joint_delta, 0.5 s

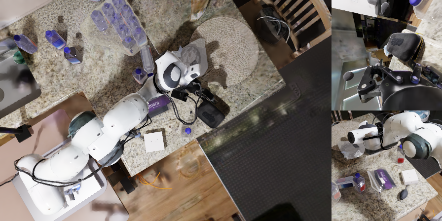R joints -1 53 13 -75 -83 110 33, 791 -93 218, 30 -83 -47, -17 44 -88, 88. Camera 506 -128 1570, 6 9 -99, 84 -55 0

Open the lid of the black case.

R488493501481506524503500
